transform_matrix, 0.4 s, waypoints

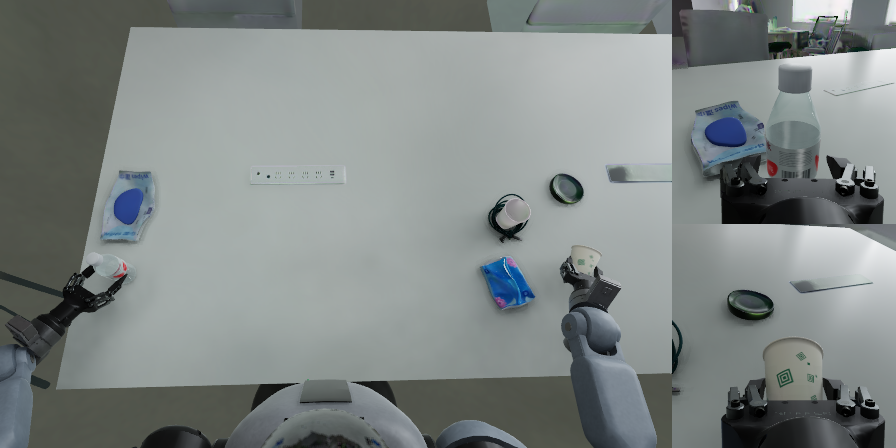R 396 -697 84, 64 -47 -60, -47 -87 18, 62. L 387 554 76, 82 -46 -35, -49 -87 0, 74. Camera 146 -2 1090, 34 -3 -94, -1 -100 3
right matrix: 0.606 -0.468 0.643 0.396 -0.170 -0.866 -0.470 -0.697 0.777 0.175 -0.604 0.084; gripper: 0.062
left matrix: 0.303 -0.494 0.815 0.387 -0.172 -0.870 -0.463 0.554 0.937 0.000 -0.348 0.076; gripper: 0.074

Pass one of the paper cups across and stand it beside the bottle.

right matrix: 0.555 -0.215 0.803 0.406 -0.050 -0.973 -0.227 -0.592 0.830 0.086 -0.551 0.121; gripper: 0.061
left matrix: 0.320 -0.498 0.806 0.321 -0.155 -0.867 -0.474 0.583 0.935 0.027 -0.355 0.139; gripper: 0.075
